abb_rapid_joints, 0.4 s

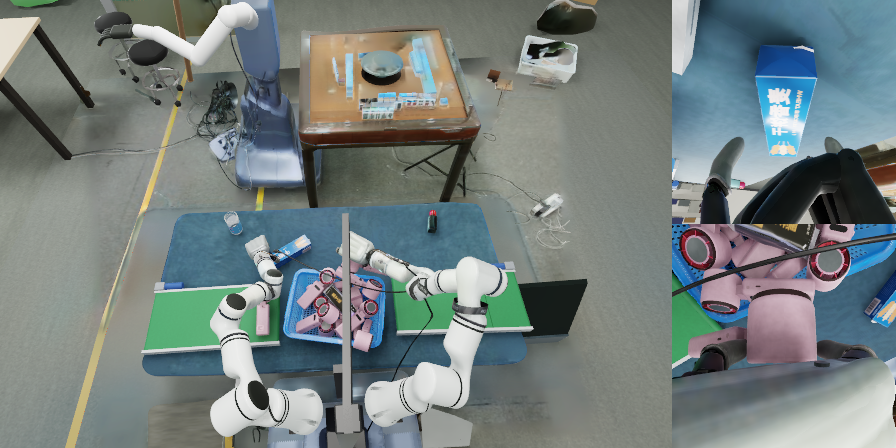R joints 82 -50 1 -109 -54 36 -38, 457 -72 269, 20 0 -98, 54 84 11, 59, tips -1 85 133, -13 131 155, -14 79 84, -31 80 76, -48 86 70. L joints -69 -96 -23 -49 -22 46 59, 598 236 89, 29 -53 -79, 86 51 -3, 76, tips 18 76 138, 33 145 146, 27 79 92, 41 82 81, 57 89 63. Camera -125 12 1394, 54 -3 -84, -8 -100 -2
T_ROB_R: MoveAbsJ [82.1,-49.8,1.4,-109.2,-53.9,35.6,-38.3], vmax, fine, tool0;
T_ROB_R: g_MoveTo 58.8;
T_ROB_R: Set_thumb [-0.6,85.5,132.8];
T_ROB_R: Set_index [-12.5,130.9,154.6];
T_ROB_R: Set_middle [-14.2,79.4,83.9];
T_ROB_R: Set_ring [-30.9,80.0,76.0];
T_ROB_R: Set_little [-47.9,85.6,69.7];
T_ROB_L: MoveAbsJ [-69.2,-95.9,-22.9,-49.3,-22.0,46.1,58.8], vmax, fine, tool0;
T_ROB_L: g_MoveTo 75.7;
T_ROB_L: Set_thumb [18.4,75.7,138.0];
T_ROB_L: Set_index [32.6,144.8,146.2];
T_ROB_L: Set_middle [27.4,78.8,92.4];
T_ROB_L: Set_ring [41.2,81.7,80.5];
T_ROB_L: Set_little [57.1,89.1,63.3];

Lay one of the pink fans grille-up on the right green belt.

T_ROB_R: MoveAbsJ [89.2,-61.8,-6.1,-112.6,-17.3,58.7,-59.2], vmax, fine, tool0;
T_ROB_R: g_MoveTo 13.7;
T_ROB_R: Set_thumb [-0.6,84.9,133.3];
T_ROB_R: Set_index [-12.5,130.8,154.6];
T_ROB_L: g_MoveTo 81.8;
T_ROB_L: Set_thumb [18.3,76.1,137.8];
T_ROB_L: Set_index [32.7,144.3,146.2];
